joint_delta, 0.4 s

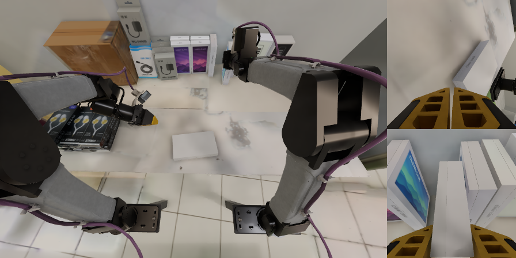R joints 10 125 95 1 10 5, 617 -156 147, 88 -3 -47, -3 -100 0, 27. L joints 11 111 74 -66 51 33, 325 163 91, 1 -79 -61, -28 -59 76, 0. Camera 84 3 525, 43 2 -90, 1 -100 -2

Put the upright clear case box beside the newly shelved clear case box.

R500502497504499499521
